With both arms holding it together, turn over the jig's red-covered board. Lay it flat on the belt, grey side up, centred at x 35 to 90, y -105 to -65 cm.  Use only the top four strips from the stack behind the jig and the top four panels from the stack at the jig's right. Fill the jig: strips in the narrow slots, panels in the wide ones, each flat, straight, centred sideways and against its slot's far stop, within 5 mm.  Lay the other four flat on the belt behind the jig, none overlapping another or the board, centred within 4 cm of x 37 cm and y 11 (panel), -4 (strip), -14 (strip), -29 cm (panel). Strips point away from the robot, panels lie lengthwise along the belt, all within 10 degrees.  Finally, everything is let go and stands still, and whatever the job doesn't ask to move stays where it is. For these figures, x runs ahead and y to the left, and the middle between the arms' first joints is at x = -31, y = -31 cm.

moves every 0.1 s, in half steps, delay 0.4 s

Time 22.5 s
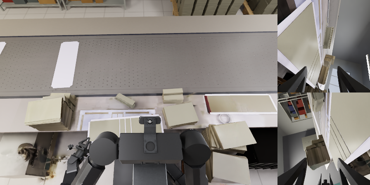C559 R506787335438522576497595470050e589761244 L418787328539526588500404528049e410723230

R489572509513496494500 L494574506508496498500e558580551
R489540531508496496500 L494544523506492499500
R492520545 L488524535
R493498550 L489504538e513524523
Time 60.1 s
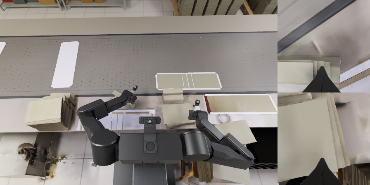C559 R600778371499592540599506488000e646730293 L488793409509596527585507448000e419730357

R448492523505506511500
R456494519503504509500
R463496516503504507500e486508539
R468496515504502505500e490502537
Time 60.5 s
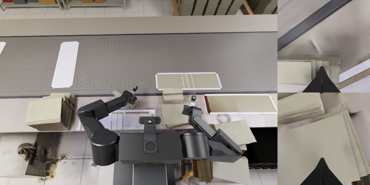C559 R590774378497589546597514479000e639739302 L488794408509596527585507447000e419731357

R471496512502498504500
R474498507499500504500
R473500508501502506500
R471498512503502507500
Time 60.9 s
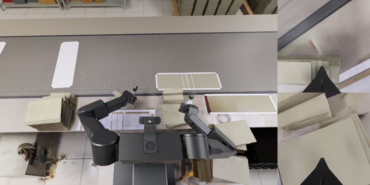C559 R585773382496587548595518475000e636743308 L488794408509596527585507447000e419731357

R474500509e490502525
R480500508e494498523
R486502503
R491504499
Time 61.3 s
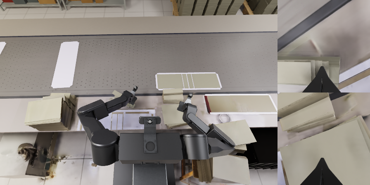C559 R582771383495587549594520473000e635743312 L488794408509596527585507447000e419731357

R491506499
R491506499
R496502499
R496502499
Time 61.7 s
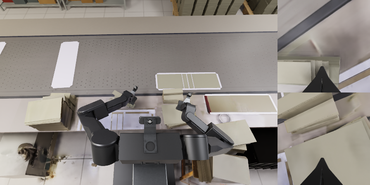C559 R580771385495586550594522473000e634743314 L488794408509596527585507447000e419731357

R497502501
hold
hold
hold
R498502503499504504500 L500500500500500500514
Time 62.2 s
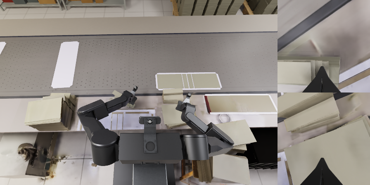C559 R580771384494587550594521473000e634743314 L488794408509596527585507447000e419731357

R497504508502510508500 L500500500500500500509
R498512513500518517500 L500500500500500500525
R503516517500526524500 L500500500500500500517
R509528516497530527500 L500500500500500500528
R509532516497532527500 L500500500500500500519
R510530517498532528500 L500500500500500500529
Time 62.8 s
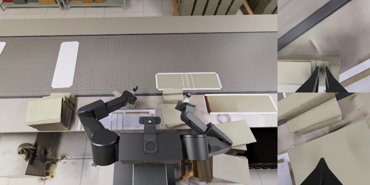C559 R578771386492585551592526471000e632745314 L488794408509596527585507447012e419731357

R509532516497532529500 L500500500500500500520
R510532514497532527500 L500500500500500500520
R509530516498532528500 L500500500500500500510
R510532514497532529500e423552475 L500500500500500500505
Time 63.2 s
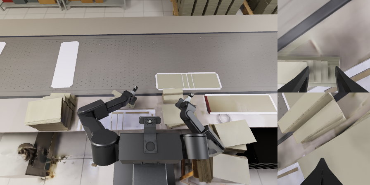C559 R578773390486582555579543456000e624754310 L488794408509596527585507447046e419731357

R509536511494532530500
R508536513495532528500 L499488502500500500495
R512532515497532527500 L497476501500500500495
R507538514497528527500 L480468515503512495493
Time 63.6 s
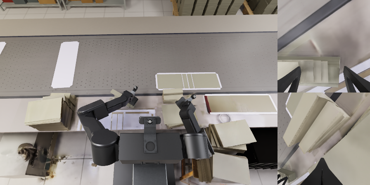C559 R578775394482578560562556445000e614763306 L488794408509596527585507447069e419731357

R507542519496524524500 L464462529506524492500
R505548518494514516500 L426462546506524492500
R506550516496508507500 L410466555507526490500
R508540510496504502500e475506498 L407474556506526492500
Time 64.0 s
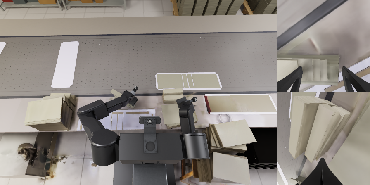C559 R579779398479574565535567435000e597772304 L489794407510596526583506444063e418730357

R503530502495504504500 L409476557506526492500
R506520499 L414476556504526491500
R508512498 L414478553503524492500
R509510497 L424486545502524497500
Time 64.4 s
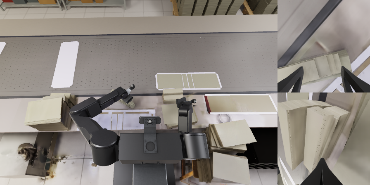C559 R579786402478572566524569432000e588775303 L481789412525594524566502425061e410722355

R508508498 L434494537503526499500
R508508498 L444498533503530499500
R508508498 L458496534501530498500
R507508497 L471494536501532496500e544486542
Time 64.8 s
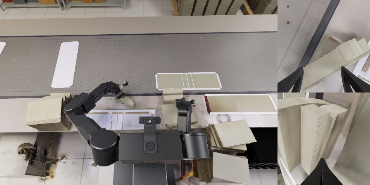C559 R578788402477572565522569431000e586775303 L469785419538591518544499410061e406714355

R504504498 L474492535502532494500e551482546
L477486538501524491500
L474480535502522497500
L484482530504518498500
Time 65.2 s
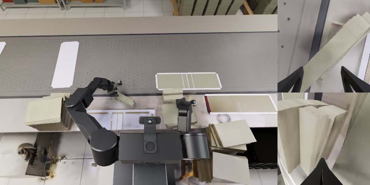C559 R579788402478573565522569431000e586775303 L459786422543590507519499402061e409709360

L491490518501516498500
L489496512500518500500
L489494517502516501500
L489490519504516501500
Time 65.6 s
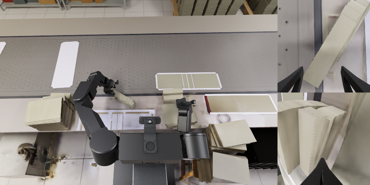C559 R579789402478573565522569431000e586775303 L454786426548588498498499400061e419705368

L493490514504510501500
L491492511501506503500
L495490511501508498500e530490516
L497492515503506502500
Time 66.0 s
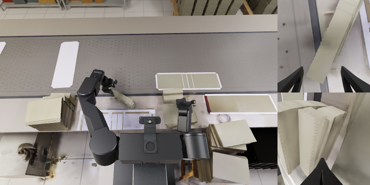C559 R579789402478573565522569431000e586775303 L452786428550586492486499401061e427701373

L501490513
L505488511
L503490509
L506490509
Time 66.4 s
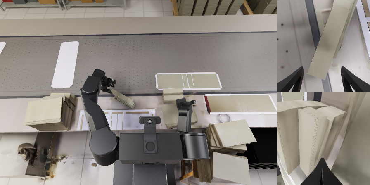C559 R579789402478573565522569431000e586775303 L450786428549586489480499402061e432700375

L506490509
L506490506
L504494505
L504498501
hold
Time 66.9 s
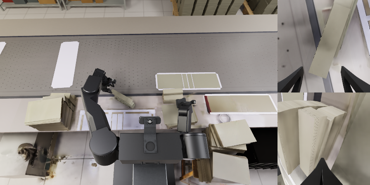C559 R579789402478573565522569431000e586775303 L450786429549587489480499402061e433700376

hold
hold
hold
R500500493 L496504502502506504500
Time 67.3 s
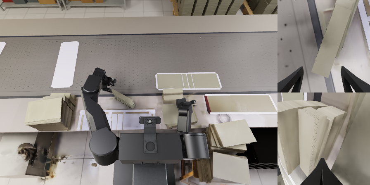C559 R579789402478573565522569431000e586775303 L450785430549587490480500402061e433699376

R501500484 L492508504503514509500
R502496465 L483518508505524518500
R502494446 L481520514507530522500
R502488439 L474522514509530526500
R504490437 L469522513509530526500
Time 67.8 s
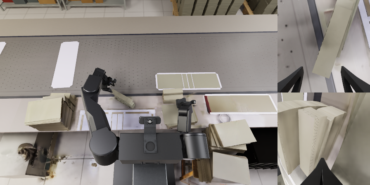C559 R579789402478573565522568430000e586775303 L451785430549586490479501402061e433699376

R505490438 L473526508507526519500
R506492437 L479532505503520517500
R506482441 L491542496501510513500
R505472446 L496548488498502506500e522542496
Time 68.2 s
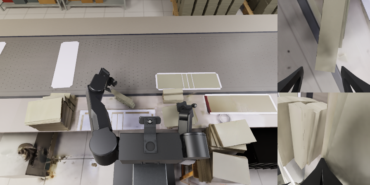C559 R579789393478573565521568430000e586776295 L448789432534593486457502410061e442701379

R502456446508498498514 L504534483
R502442443514498500508 L514518486
R495448432519498503515 L516504487
R489458427523498506507 L503498492
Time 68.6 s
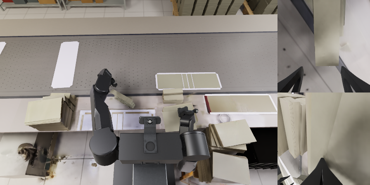C559 R580788382478574564520568429000e586775284 L445794434523596486446501416061e447704380

R484474431516500508505 L487494498
R490474433516500508513 L483494500502496501487
R497464436520500506513e442470408 L486496500501496498487
R501472433514502504508 L488496499501496498493
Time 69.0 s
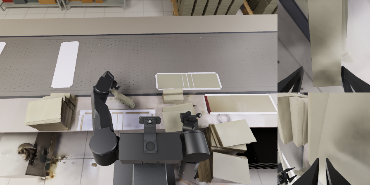C559 R581781371477568569522573435013e585773272 L450798431523596484445500417061e447706379

R501474433513502506514 L486498500500496500494
R506466434516500506514 L487498498500498500494
R507472432511502505508 L492498502
R507474435511502505510e479442421 L493498500500500500495
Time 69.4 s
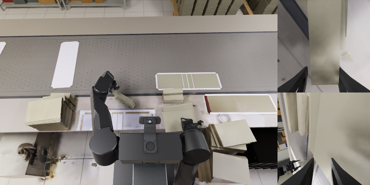C559 R581778360474560576520580443027e576770255 L449798432522596485445500416047e446706379

R505470446514500504510e489440427 L497498501500500500495
R505484453507500500506
R502488479 L502500501500500500492
R495492497e502494494 L502500501500500500492
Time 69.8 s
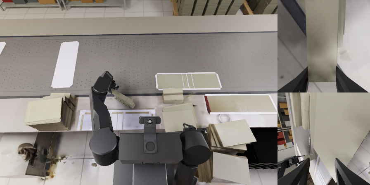C559 R583775347473553580516585449041e567761240 L448797431523596485446500416040e445706379

R493490503e505496496 L502500501500500500493
R492492502
R493492500
R493492500 L502500501500500500490
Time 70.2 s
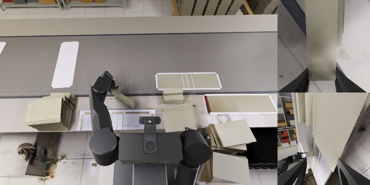C559 R584772339472548583515588455050e565753229 L448797431523596485446500416037e444705379

R493494500
R494494501
R494494501
R496494502
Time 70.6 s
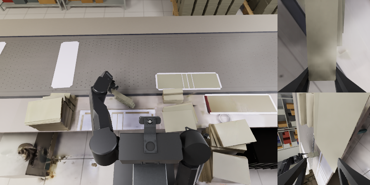C559 R584771340473547584514588455050e565753229 L447797431523596485447500416037e444705379

R499496502 L501496498
L503492499
L503476499
Re531488490 L500468500
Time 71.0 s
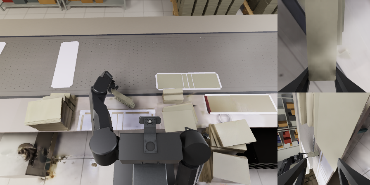C559 R584771339472547584514588455050e565753229 L447797431523596486447500415037e444705379

Re538486487 L497466501
R499502494497496498500 L494474498
R498502499 L499482494
L501490496
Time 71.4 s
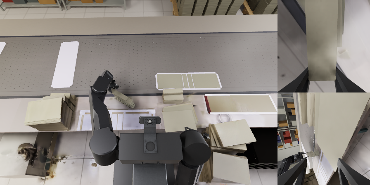C559 R584770340472546584513589456050e566752229 L448795432522596485446499416037e444704379

Re524490492 L499488497
Re528488490 L497486498
R496502495 L497482498
L494482498
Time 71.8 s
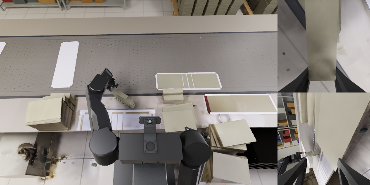C559 R583770339471547584515588456050e570751227 L448791432522596485446500416037e440700379

L495488497
L498496496
L498498496
L498500496
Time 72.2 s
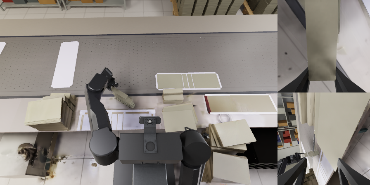C559 R583771339471547584514588455050e572750226 L448788432522596485446500416037e439698379

L498500496
L498500496
L497500498
L497500498
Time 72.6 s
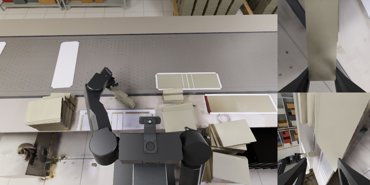C559 R583771340472547584514588456050e573749226 L448787432522596486446500416037e439697378

hold
hold
hold
hold
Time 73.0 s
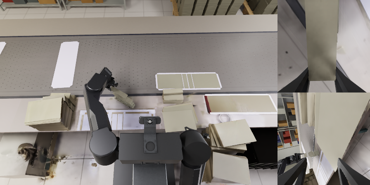C559 R583771340472547584514588456050e573749226 L448787432523596485446500416037e438697378

R500508500508496503500 L501500491500494500490
R498514499513494506500 L501500484500488500490
R503544492515492513500 L502498465498478499490
R505558489522490517500e502496497 L505500453498470499490
R509572487520492521500e508502503 L511502440501468496490
R502578482518490519500 L514512432498466496490
R505572489520488516500 L517512432497466493490
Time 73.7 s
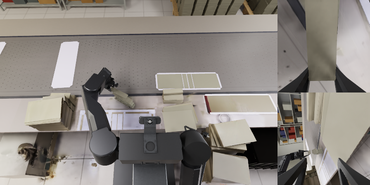C559 R582768341466537587516593467050e573749226 L447787430523597488453500412037e432697376

R505568496521488519500 L514508440499466494490
R504566505514492514500 L507506440501466498490e433534431
R504568505506498509500 L501510438499464502490e438514434
R502550508e515518524 L497512428497468505490
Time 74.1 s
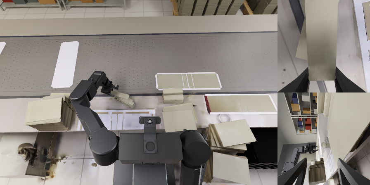C559 R581775338454514588508599489050e574749226 L448787419524597494479499402037e414703365

R502536516e517514518 L508516423496470502490
R499518526 L513518420496470502490
R499510538 L515512424497470501490
R495504543 L516504426498470499490
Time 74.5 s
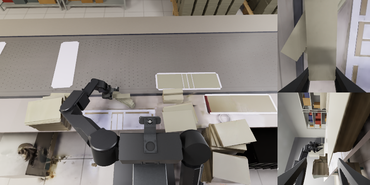C559 R581785338449500586501600500050e576755232 L449786410527596503509501400037e401710352

R495506540 L515502428499468497490
R498504528 L515504428498468499490
R499504516 L516504426497468498490
R500506507501498498460 L519504429498468496490
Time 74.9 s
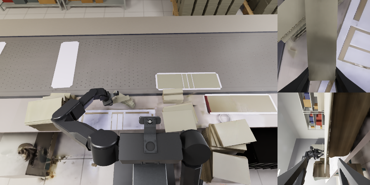C559 R581787342450499586499600500050e578757235 L449788398523597509535500406037e392712340

R498506506501500498460 L517502427498466499490
R500508507498500499464 L516504426497466501490
R499506504498500499485e508502503 L519504426497468498490
L519512426498468496490e495528461
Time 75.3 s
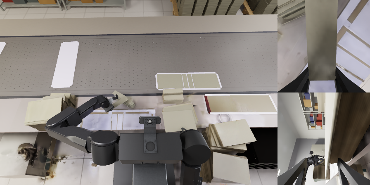C559 R580787346449499586499600501043e578759238 L450788387520597516560501420037e387713330

L514518425498468499490e498534460
L515530421498468499490
R500498500 L519532421498470499490
L520522446498482499490
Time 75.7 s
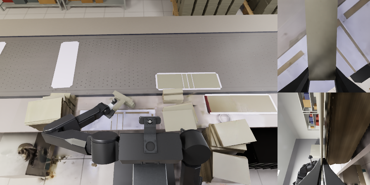C559 R580787347449500586499600500002e579759238 L451789376515597520580500440037e385715323

R497484501 L528524444498484496490
R497468501 L526530440501472496490
R497466501 L527532439494482494490
R490446501 L531530436496484495490
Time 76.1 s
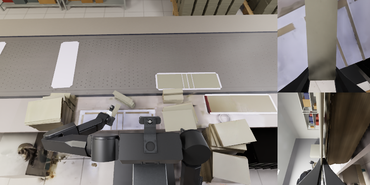C559 R580788347449500586499600500002e579759238 L449793362508597523592502462037e384721316

R488432504 L521526444501472498490
R487436501507498497499 L527528441496482495490
R489440502507498497499 L532532445494486494490
R492450502 L517528456501478498490
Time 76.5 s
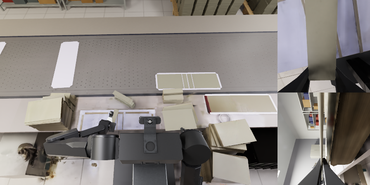C559 R580785348450501586498600498002e579759238 L450797353504597524598501479037e386727311

R491456499 L521540454499484497490e525552456
R494470498507498497499 L525542466499492494490e522544460
R499486497 L512536493502494497490
R499490497 L504534498
